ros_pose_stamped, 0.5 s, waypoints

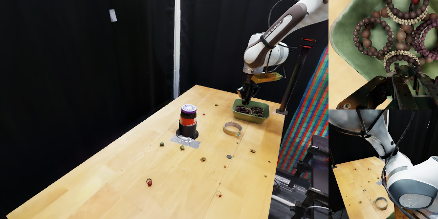R 527 -261 57, -3 0 -100, 57 82 -1, 17. Camera 357 658 484, 55 -67 -50, -78 -63 -1
pose: {position: {x: 0.5269, y: -0.2612, z: 0.0574}, orientation: {x: -0.297, y: -0.955, z: 0.002, w: 0.015}}
gripper: {position: 0.0166}

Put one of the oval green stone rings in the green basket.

pose: {position: {x: 0.5374, y: -0.2647, z: 0.0471}, orientation: {x: -0.297, y: -0.955, z: -0.001, w: 0.000}}
gripper: {position: 0.0000}
